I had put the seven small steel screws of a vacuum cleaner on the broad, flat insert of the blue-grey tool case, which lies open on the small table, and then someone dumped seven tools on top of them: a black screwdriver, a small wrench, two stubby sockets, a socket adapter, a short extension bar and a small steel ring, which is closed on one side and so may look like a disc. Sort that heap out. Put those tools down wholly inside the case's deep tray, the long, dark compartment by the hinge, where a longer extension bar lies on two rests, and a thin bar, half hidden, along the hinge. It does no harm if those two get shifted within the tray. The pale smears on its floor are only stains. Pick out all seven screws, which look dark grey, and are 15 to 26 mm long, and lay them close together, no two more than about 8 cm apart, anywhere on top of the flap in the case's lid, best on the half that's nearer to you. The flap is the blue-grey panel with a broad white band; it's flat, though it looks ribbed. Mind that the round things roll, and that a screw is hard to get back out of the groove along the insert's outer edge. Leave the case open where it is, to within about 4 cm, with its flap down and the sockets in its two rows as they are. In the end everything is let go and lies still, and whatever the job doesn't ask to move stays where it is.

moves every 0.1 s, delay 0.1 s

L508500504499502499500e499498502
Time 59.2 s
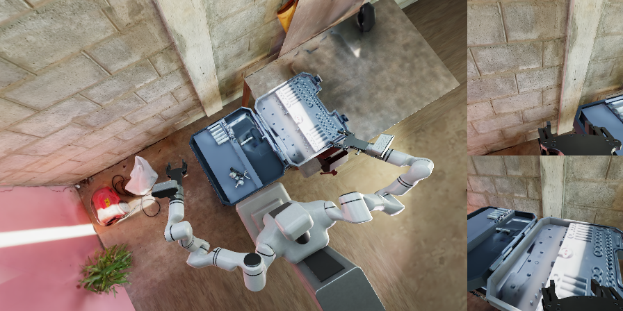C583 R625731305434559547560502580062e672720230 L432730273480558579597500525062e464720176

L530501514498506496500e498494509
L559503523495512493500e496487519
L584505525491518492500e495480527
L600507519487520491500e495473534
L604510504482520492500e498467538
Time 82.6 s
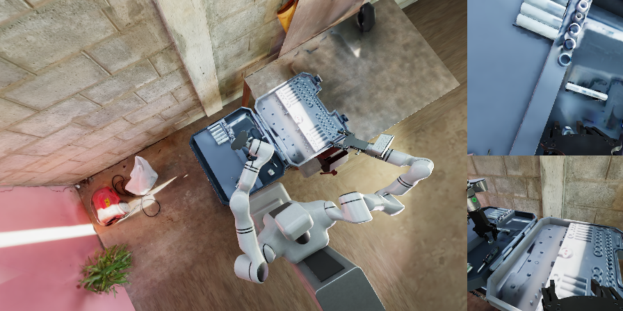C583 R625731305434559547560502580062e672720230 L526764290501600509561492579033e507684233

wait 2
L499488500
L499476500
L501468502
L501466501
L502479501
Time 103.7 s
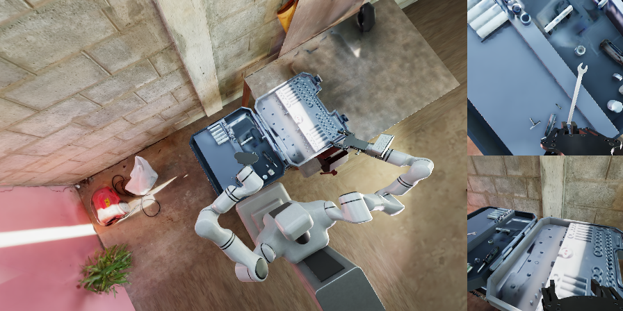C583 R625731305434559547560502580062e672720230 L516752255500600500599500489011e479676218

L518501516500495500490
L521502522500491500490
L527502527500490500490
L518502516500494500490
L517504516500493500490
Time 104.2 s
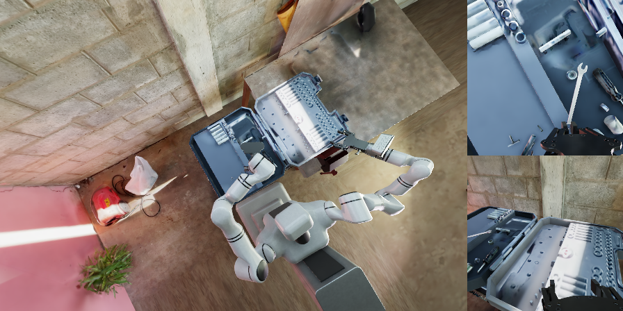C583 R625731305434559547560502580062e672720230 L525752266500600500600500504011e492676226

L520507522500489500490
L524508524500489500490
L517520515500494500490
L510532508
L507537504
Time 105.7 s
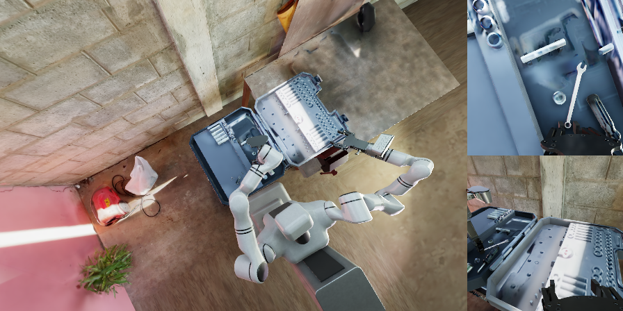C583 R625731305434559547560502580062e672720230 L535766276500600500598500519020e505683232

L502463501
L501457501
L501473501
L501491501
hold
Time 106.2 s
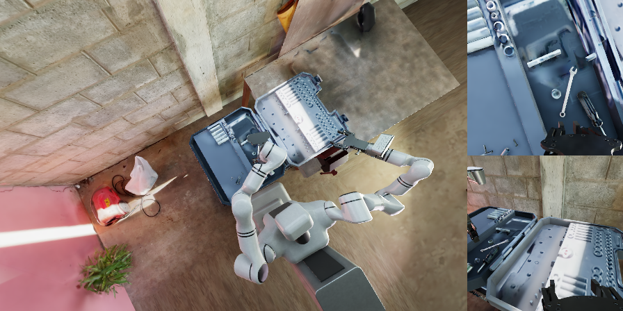C583 R625731305434559547560502580062e672720230 L535752277500600500598500519020e507675231

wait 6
L499499499500502500500e499500500
L495498495500505499500e491500498
L487499491499510498500e479501496
L480499486499514498500e470502492
L475498481500516498500e462503488
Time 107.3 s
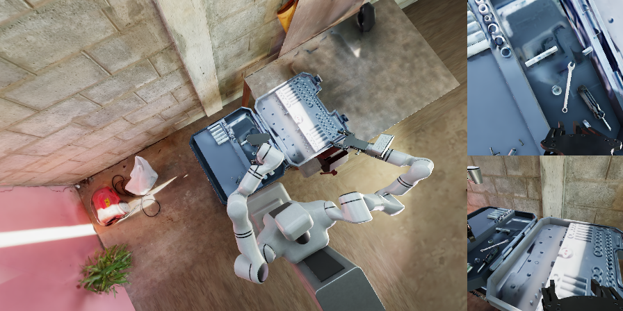C583 R625731305434559547560502580062e672720230 L532751274502600499600498507020e502675230

L470498476500518498500e457505483
L464499473501518499500e455505479
L462501471501518500500e456505475
L462503469501518501500e460505474
L465503469501516502500e466505473
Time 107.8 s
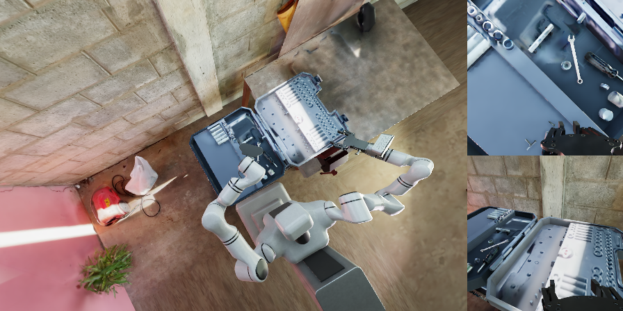C583 R625731305434559547560502580062e672720230 L517750260504600500596496471020e482677221

L469504471500513503500e472504476
L476504477500510503500e480503481
L485503486500506501500e488502487
L493501494e494501494
L498501499
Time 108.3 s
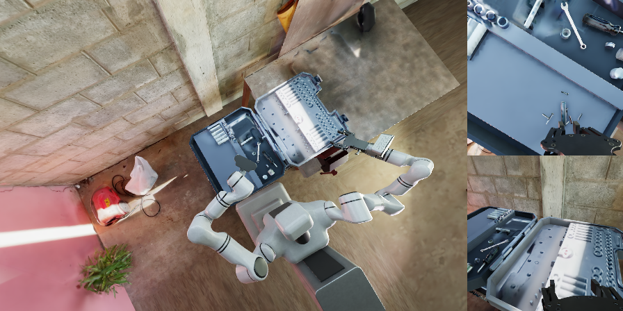C583 R625731305434559547560502580062e672720230 L506752249500600500588500453020e472679211

hold
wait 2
L504504507
L509507515
L512508519
L512509519
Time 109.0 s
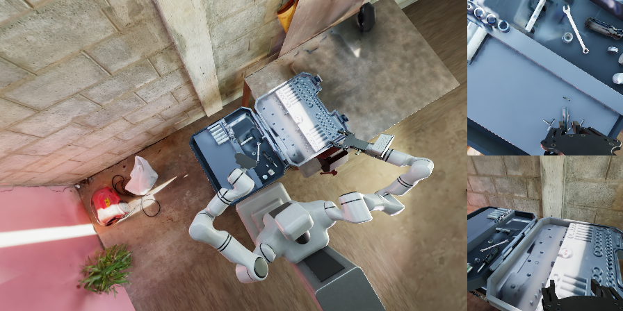C583 R625731305434559547560502580062e672720230 L507753253500600500588500453020e473680213

L508516511
L504522503
L501516499
L500508499
L500504500500500500480
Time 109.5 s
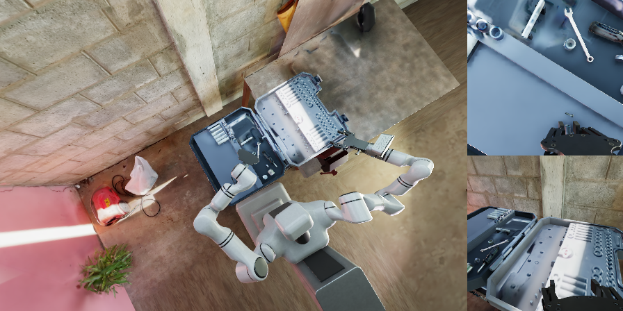C583 R625731305434559547560502580062e672720230 L510760257500600500588500453020e476684217

L500505500500500500480
L500503500500500500491
L500503500500500500492
L500499500500500500492
L500495500
L500479500
L500465501
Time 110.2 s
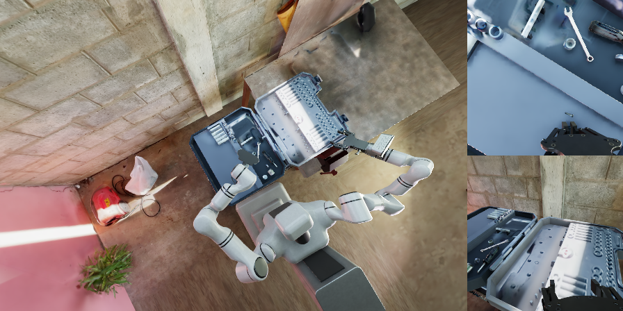C583 R625731305434559547560502580062e672720230 L510759256501600500588499453009e476683217

L500476502
L499492501
hold
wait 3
L514501506500492500492
L528501511500485500492
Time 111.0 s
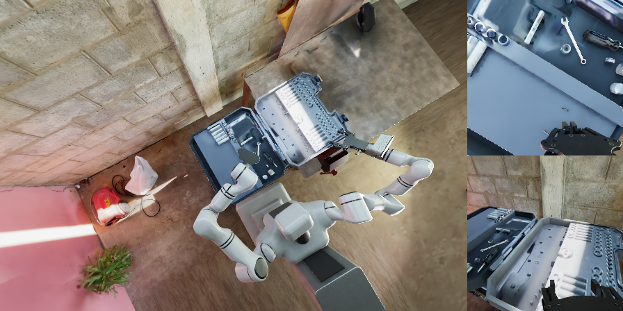C583 R625731305434559547560502580062e672720230 L510751257500600500590500456009e478679217

L523502508500493500492
L523502508500492500492
L528503512500485501492
L522502509500492500492
L523502508500492500492
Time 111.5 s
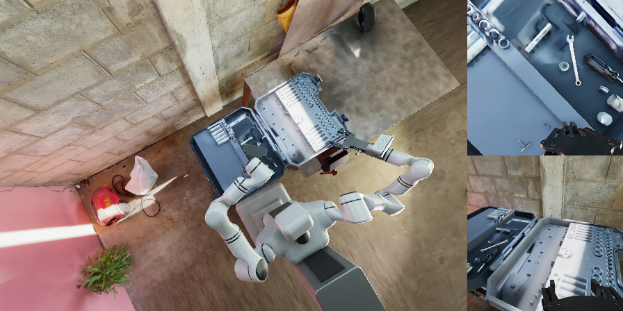C583 R625731305434559547560502580062e672720230 L523752262500600500597500477009e487678224

L529503511500485500492
L523502508500492500492
L518506506500492500492
L520511508500485501492
L519523506500492500492
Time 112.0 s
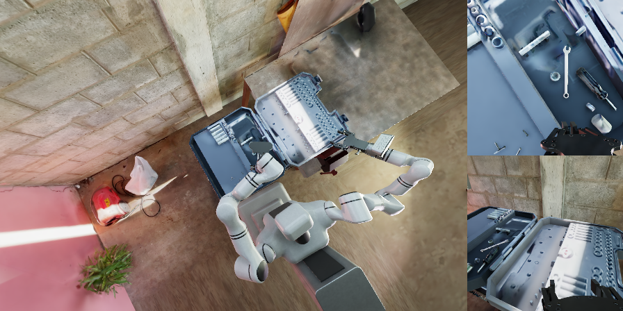C583 R625731305434559547560502580062e672720230 L533754267500600500600500500009e496678229

L513533503
L507535501
L504523500
L502512499
L500505500499500500514
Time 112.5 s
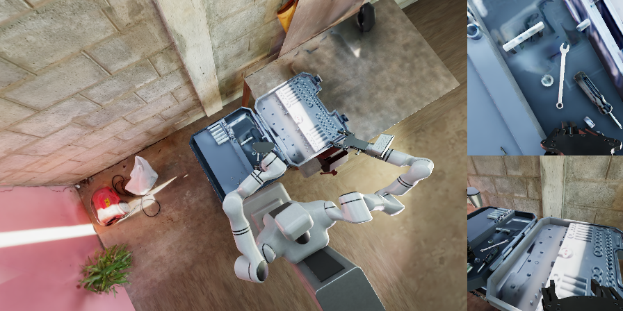C583 R625731305434559547560502580062e672720230 L538766269500600501600500503009e500684231

L500503499499500500511
L500502499500499500508
hold
hold
hold
